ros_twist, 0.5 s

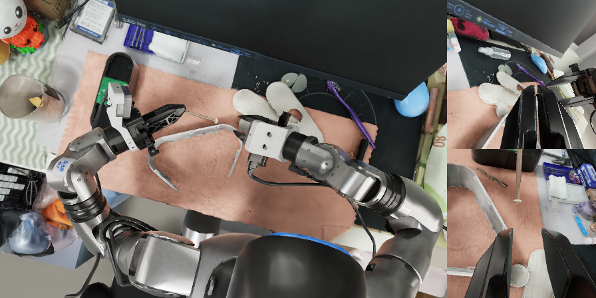R 227 78 151, 20 83 -52, 97 -9 23, 23. L 224 190 183, 65 -75 -13, -48 -54 69, 2. Camera 142 92 765, 6 1 -100, 23 -97 0

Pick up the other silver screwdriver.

right_twist: {linear: {x: 0.012, y: -0.252, z: -0.102}, angular: {x: -0.62, y: 0.14, z: 0.43}}
right_gripper: {position: 0.024}
left_twist: {linear: {x: -0.049, y: 0.239, z: 0.015}, angular: {x: 0.68, y: 0.34, z: 1.03}}
left_gripper: {position: 0.000}
